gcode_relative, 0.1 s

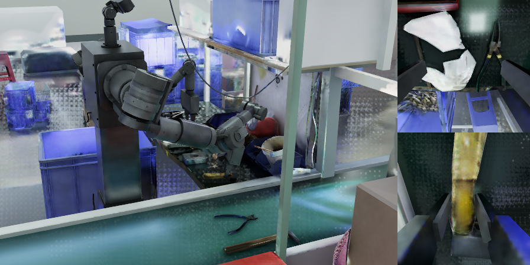R 441 -32 30, -25 4 -97, 18 98 -1, 24. L 455 418 113, 0 1 -100, -4 -100 -1, 80. Camera -334 -1657 871, 35 87 -34, 93 -37 0

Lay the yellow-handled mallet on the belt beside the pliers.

T1 G91 G1 X0.0 Y0.2 Z4.7 A0.0 B0.0 C0.0 S0.0
